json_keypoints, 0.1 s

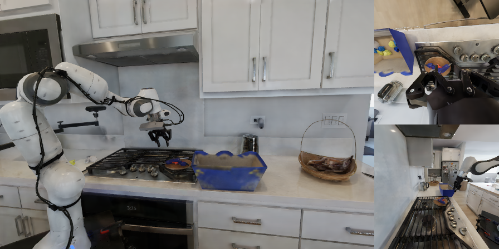R 503 137 225, 26 9 -96, -65 75 -11, 52. Camera 51 -812 519, 54 82 -17, 83 -55 -3
{"arm": {"points": [472.6, 126.9, 340.4, 526.6, 110.4, 228.6, 480.0, 164.2, 221.1]}}

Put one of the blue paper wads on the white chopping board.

{"arm": {"points": [556.4, 76.8, 341.0, 603.7, 50.0, 228.1, 562.0, 107.7, 219.7]}}
